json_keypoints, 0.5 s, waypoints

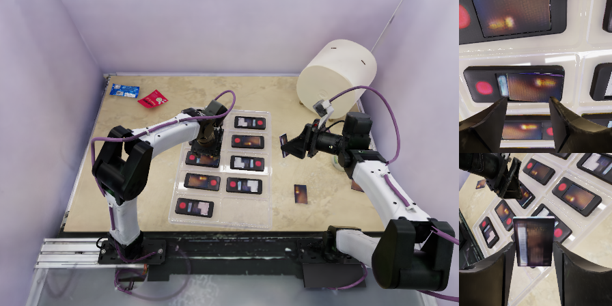R 291 -176 188, 50 80 -32, 61 -59 -53, 43. L 327 86 47, 29 -2 -96, -14 -99 -3, 49. Camera -111 11 859, 48 -1 -88, 0 -100 1
{"right": {"points": [230.6, -272.9, 225.9, 271.2, -157.6, 204.3, 310.0, -195.0, 170.8]}, "left": {"points": [292.4, 88.5, 162.2, 322.4, 52.4, 46.6, 332.4, 120.3, 48.3]}}

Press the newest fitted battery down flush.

{"right": {"points": [277.8, -169.6, 251.6, 341.6, -70.8, 286.0, 371.2, -90.3, 251.3]}, "left": {"points": [292.9, 88.0, 138.9, 326.8, 49.7, 25.2, 336.4, 117.2, 25.7]}}
